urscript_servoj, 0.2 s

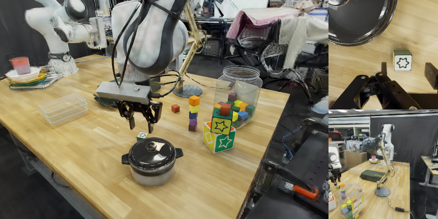R joints 22 40 2 -113 -4 153 88, 546 249 58, 0 -1 -100, 88 48 0, 59. Camera 116 518 405, 66 -56 -49, -66 -75 -3
servoj([0.3891, 0.6986, 0.0380, -1.9803, -0.0762, 2.6788, 1.5360])
rq_move(83)

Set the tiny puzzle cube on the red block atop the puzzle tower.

servoj([0.3862, 0.7151, 0.0401, -1.9740, -0.0757, 2.6890, 1.5288])
rq_move(82)
